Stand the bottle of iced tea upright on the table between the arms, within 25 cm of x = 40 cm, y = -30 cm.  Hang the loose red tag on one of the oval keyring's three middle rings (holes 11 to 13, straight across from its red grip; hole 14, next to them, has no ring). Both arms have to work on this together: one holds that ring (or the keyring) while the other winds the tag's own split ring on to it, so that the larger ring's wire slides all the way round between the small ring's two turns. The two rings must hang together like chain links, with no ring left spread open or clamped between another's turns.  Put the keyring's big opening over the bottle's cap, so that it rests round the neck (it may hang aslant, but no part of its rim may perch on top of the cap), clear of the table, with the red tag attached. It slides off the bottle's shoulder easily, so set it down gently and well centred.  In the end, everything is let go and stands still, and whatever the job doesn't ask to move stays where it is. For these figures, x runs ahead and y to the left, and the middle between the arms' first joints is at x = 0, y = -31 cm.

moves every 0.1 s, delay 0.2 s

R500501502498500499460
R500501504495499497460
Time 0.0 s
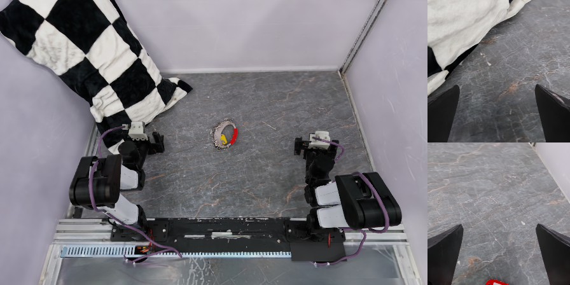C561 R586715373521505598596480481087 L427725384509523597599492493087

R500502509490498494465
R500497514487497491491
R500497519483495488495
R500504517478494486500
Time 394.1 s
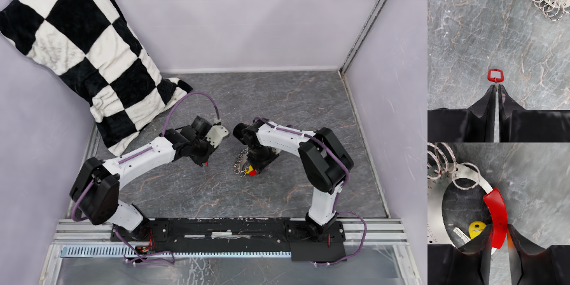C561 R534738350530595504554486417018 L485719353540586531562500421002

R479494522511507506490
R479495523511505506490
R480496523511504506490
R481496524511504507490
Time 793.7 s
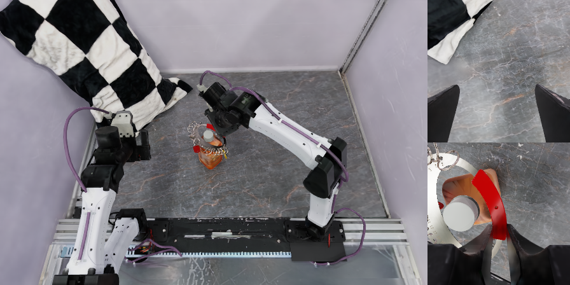C561 R497691365472587541584501555017 L425693354500559581600500500087

R499509501
R500508501
R500508500
R500508500
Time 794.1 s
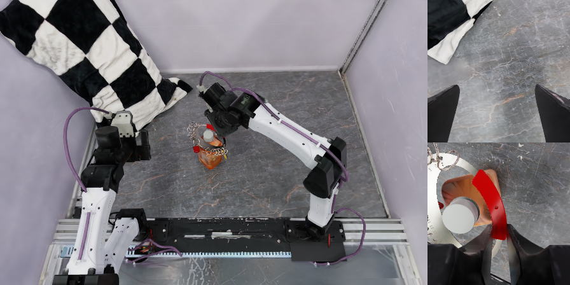C561 R497691365472587541584501555017 L425693354500559581600500500087

R500506500
R501503501
R501501501
R501501501
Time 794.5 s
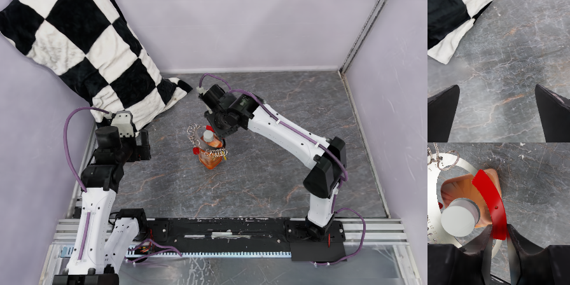C561 R497693365472587541584501555017 L425693354500559581600500500087

R501501501
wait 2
R502501501
R502501500
hold
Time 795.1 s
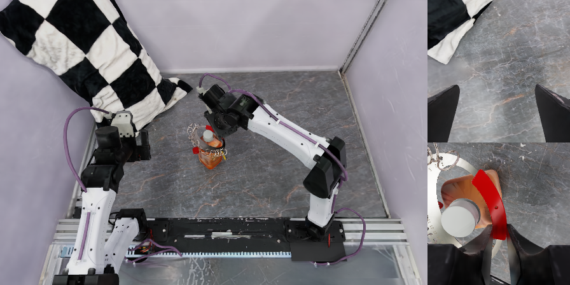C561 R496693365472587541584501555017 L425693354500559581600500500087

R502501499
R502501499
R502501499
R503501499499500498514
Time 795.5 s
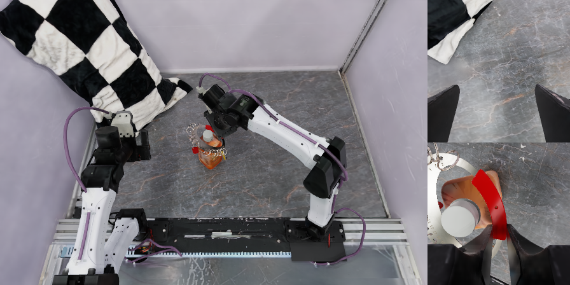C561 R496693365472587541584501555017 L425693354500559581600500500087

R505501499499500498510
R506500499499500498509
R505500498
R503499497
R503499497
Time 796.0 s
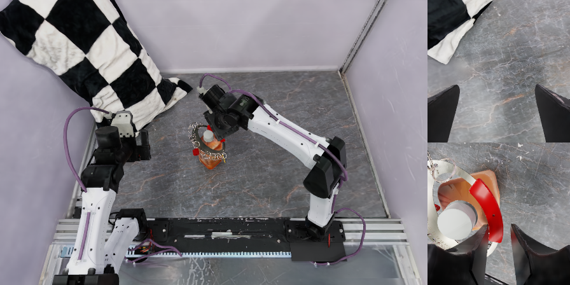C561 R497694365473587542584500554027 L425693354500559581600500500087

R503498497
R502498497
R502498497
R502498497
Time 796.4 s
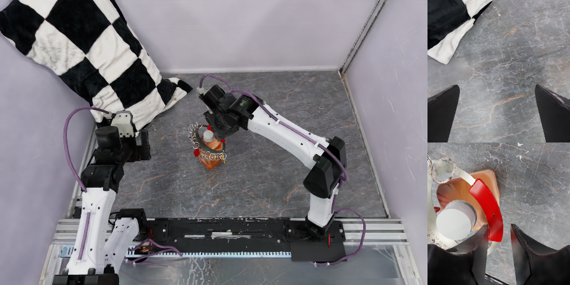C561 R497694365473587542584500554027 L425693354500559581600500500087

R502498497
R502498497
R502497498
R501497499
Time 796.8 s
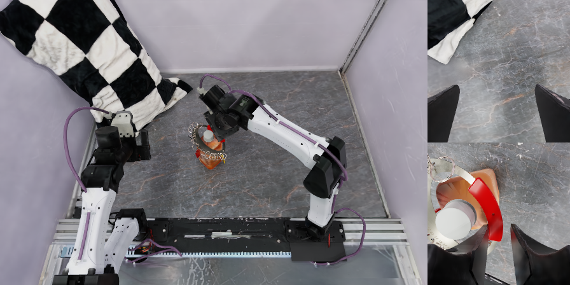C561 R497694365474587541584500554027 L425693354500559581600500500087

R500496500
R500496500
R500496501
R500496501
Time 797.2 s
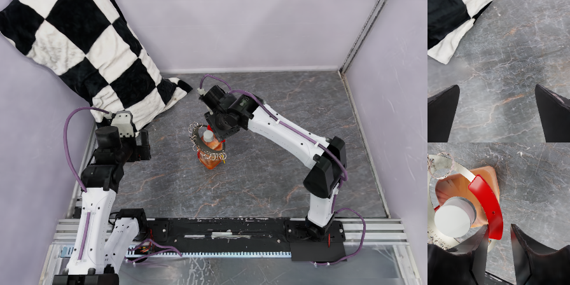C561 R498694364474588540584500555027 L425693354500559581600500500087

R500496501
R500496501
R500497501
R500497501
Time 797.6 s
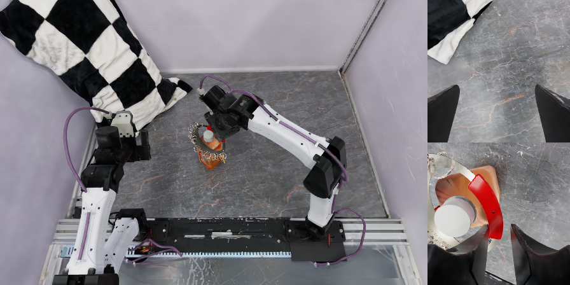C561 R498694364474588540584500555027 L425693354500559581600500500087

R499498501
R499498501
R499499501
R499499501
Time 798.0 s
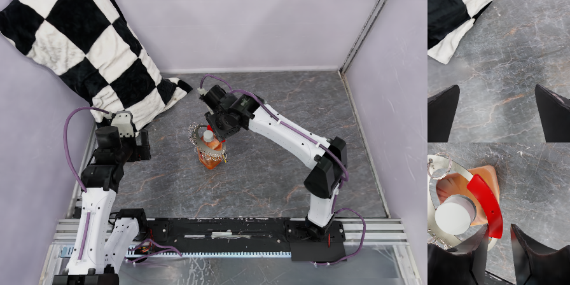C561 R498694364474588540583500555027 L425693354500559581600500500087

R499498501
R500497500
R501494499
R502492498
R503487496
R504483494
R507479488502500502500
R510478484503500502500
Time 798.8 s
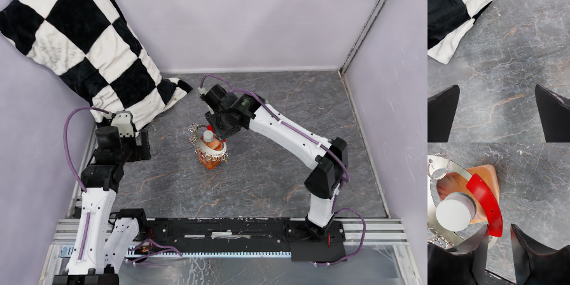C561 R498692364473588540583500555027 L425693354500559581600500500087

R515479476505500504500
R519486472506501503500
R514496473505501502500
R506498480506501504500
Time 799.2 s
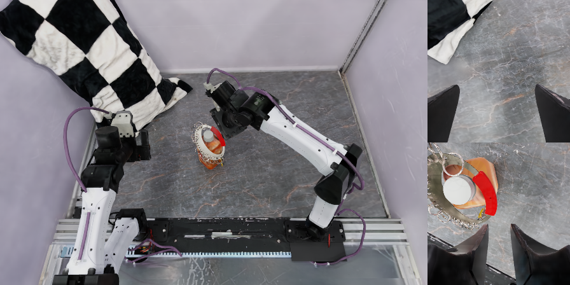C561 R503684360470585544583501555027 L425693354500559581600500500087

R501501487506502504500
R500504490505502504500
R499502491505502504500
R497501494505502504500
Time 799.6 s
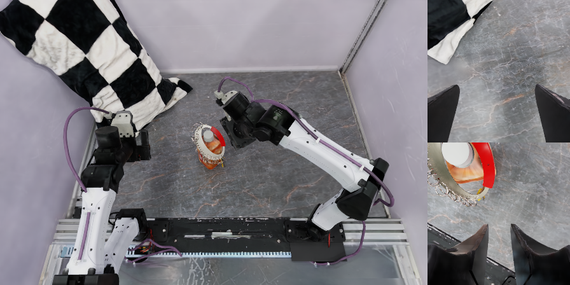C561 R509681351468582548583500556027 L425693354500559581600500500087

R496502496504502503500
R495504497503501502500
R495506497503501502500
R496506495503501502500
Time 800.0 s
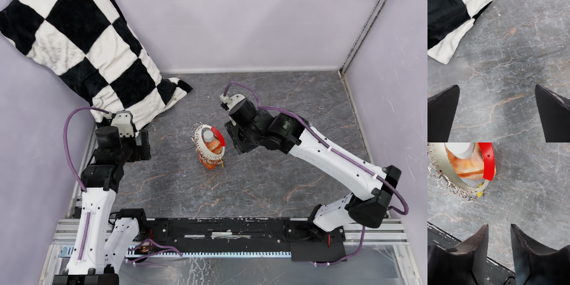C561 R511679348466578552583500555027 L425693354500559581600500500087

R496505495503501502500
R494503498502501502500
R493505501
R492507502
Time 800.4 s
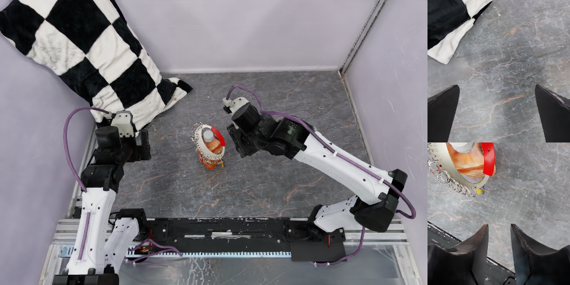C561 R512679346465577553583500556027 L425693354500559581600500500087

R491508502
R491509502
R491508502
R492508502
R494507502
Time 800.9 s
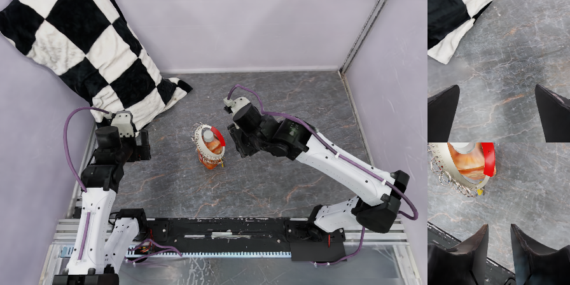C561 R512678346464576554583500556027 L425693354500559581600500500087

R496506502
R498505501
R500503500
hold
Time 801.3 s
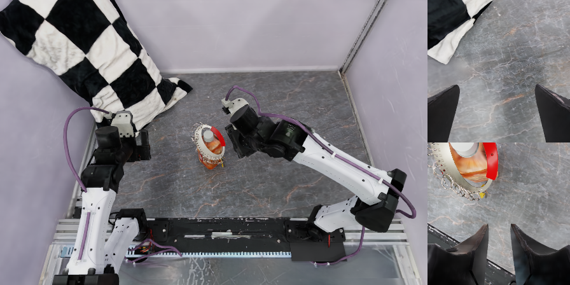C561 R511680347464576555584500555027 L425693354500559581600500500087

hold
hold
hold
hold
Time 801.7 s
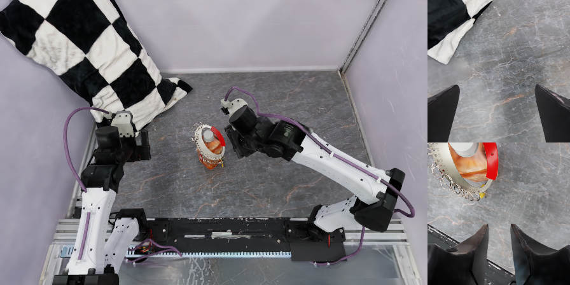C561 R510680347464576554584500555027 L425693354500559581600500500087

hold
hold
hold
hold
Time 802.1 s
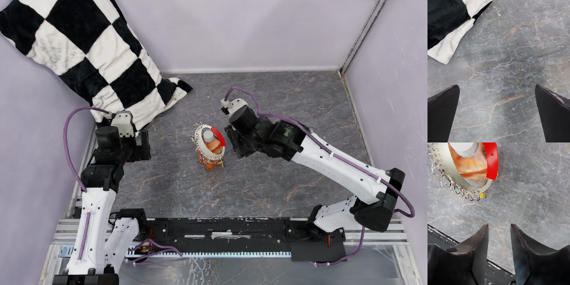C561 R510680347464576554584500555027 L425693354500559581600500500087

hold
hold
hold
hold
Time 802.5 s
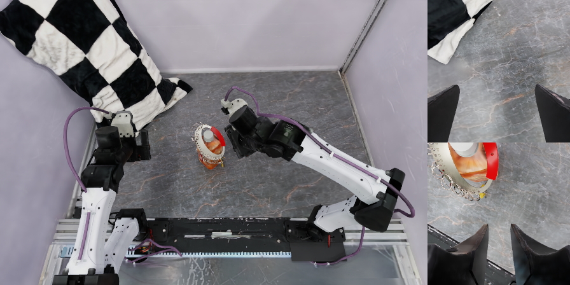C561 R510680347464576554584500555027 L425693354500559581600500500087

hold
hold
hold
hold
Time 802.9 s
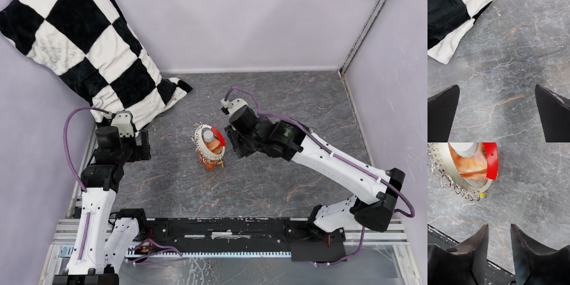C561 R510680347464576554584500555027 L425693354500559581600500500087

hold
hold
hold
hold
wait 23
done
